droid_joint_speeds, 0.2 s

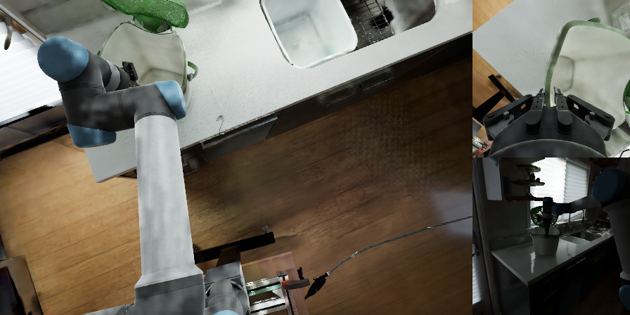R joints -182 -64 80 -116 -95 -64, 705 83 222, 17 -10 -98, 86 -47 19, 16. Camera 360 -129 919, 12 -3 -99, -25 -97 0

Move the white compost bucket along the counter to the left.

[0.16, -0.02, 0.03, -0.01, -0.04, 0.27, 1.00]
